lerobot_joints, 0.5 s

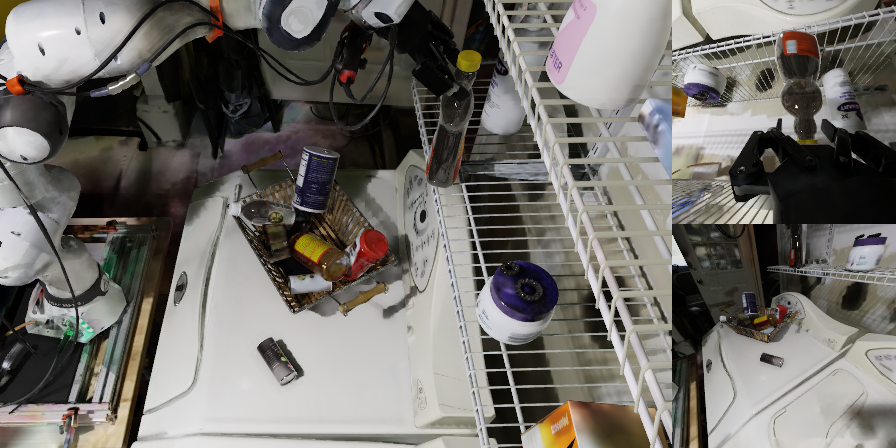R joints -8 10 17 -80 -24 135 29, 767 56 514, 75 -13 -65, 18 98 0, 68. Camera 553 -602 1022, 2 60 -80, 100 -2 0
{"j1.pos": -7.7, "j2.pos": 9.7, "j3.pos": 17.0, "j4.pos": -79.7, "j5.pos": -24.3, "j6.pos": 135.1, "j7.pos": 28.6, "grip.pos": 81}

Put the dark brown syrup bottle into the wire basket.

{"j1.pos": -7.3, "j2.pos": 10.9, "j3.pos": 17.0, "j4.pos": -78.4, "j5.pos": -24.6, "j6.pos": 135.2, "j7.pos": 28.3, "grip.pos": 81}
